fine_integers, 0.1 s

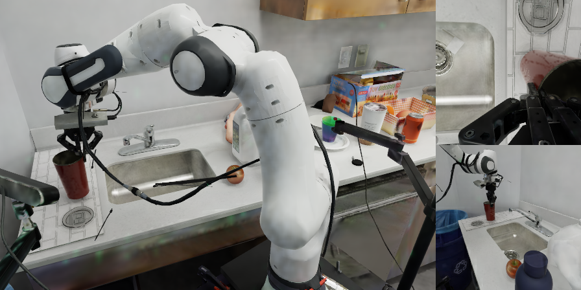R 618 293 148, 2 10 -99, 22 97 10, 5. Camera -328 443 675, 71 -50 -49, -58 -82 -1
61765,29316,14798,3442,31061,1588,500

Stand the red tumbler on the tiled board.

61994,29848,13728,3422,31083,1616,1
